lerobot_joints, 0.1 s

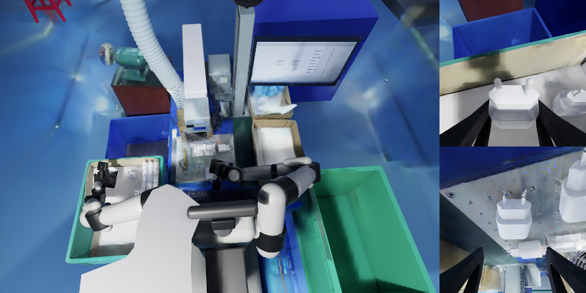R joints -50 41 -89 -125 -78 17 -81, 363 -32 70, 48 -15 -87, 31 95 0, 59. L joints -17 74 -49 -60 70 -25 -31, 408 549 0, 80 -17 -57, -24 -97 -5, 40. Camera -178 18 1226, 50 -3 -87, -7 -100 0
{"right_j1.pos": -50.5, "right_j2.pos": 41.2, "right_j3.pos": -88.5, "right_j4.pos": -124.6, "right_j5.pos": -77.7, "right_j6.pos": 17.4, "right_j7.pos": -81.2, "right_grip.pos": 65, "left_j1.pos": -16.6, "left_j2.pos": 73.7, "left_j3.pos": -49.0, "left_j4.pos": -60.3, "left_j5.pos": 69.7, "left_j6.pos": -24.6, "left_j7.pos": -30.8, "left_grip.pos": 45}

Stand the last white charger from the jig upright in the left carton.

{"right_j1.pos": -50.5, "right_j2.pos": 41.4, "right_j3.pos": -88.9, "right_j4.pos": -124.7, "right_j5.pos": -77.3, "right_j6.pos": 17.3, "right_j7.pos": -80.8, "right_grip.pos": 66, "left_j1.pos": -14.2, "left_j2.pos": 67.2, "left_j3.pos": -44.4, "left_j4.pos": -53.3, "left_j5.pos": 69.6, "left_j6.pos": -23.3, "left_j7.pos": -34.1, "left_grip.pos": 38}
